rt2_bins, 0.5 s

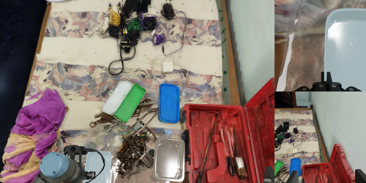R 270 -235 730, 80 -20 -57, -17 -98 10, 88. L 322 239 76, 2 -15 -99, 0 -99 15, 3. Camera 203 22 1160, 43 2 -90, 5 -100 0

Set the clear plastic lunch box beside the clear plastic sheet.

0 128 128 128 128 128 128 0 128 128 101 128 128 128 255
